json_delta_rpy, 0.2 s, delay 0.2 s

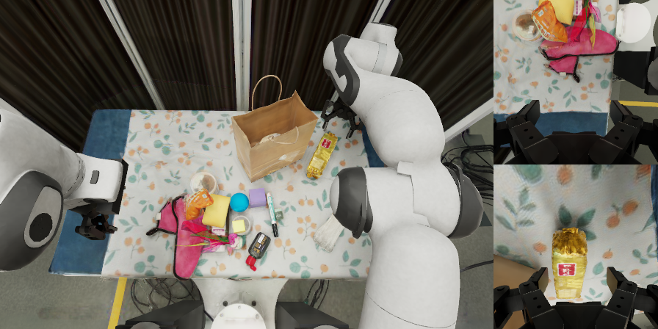R 650 -326 89, -46 15 -88, -41 -91 6, 70. L 326 254 311, -1 -2 -100, -100 -1 1, 85. Camera 194 -38 873, 39 2 -92, 2 -100 -1

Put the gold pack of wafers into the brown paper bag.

{"right": {"position": {"x": -0.2, "y": -0.2, "z": -3.1}, "rotation": {"roll": 0.4, "pitch": 0.2, "yaw": -0.4}}}
